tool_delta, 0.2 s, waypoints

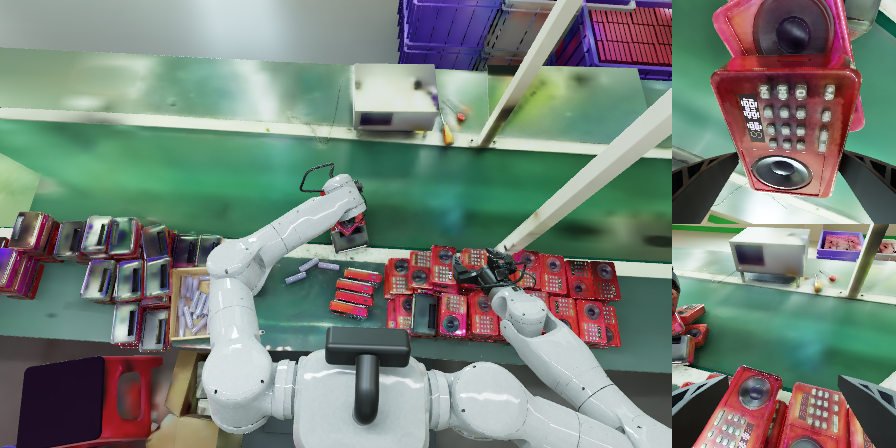R 378 1094 352, -18 57 80, 98 2 21, 89. L 12 1187 574, -7 89 44, -89 14 -43, 90. Camera 1315, 1 93 38, 100 -1 0

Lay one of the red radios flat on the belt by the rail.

L500500500500500501459
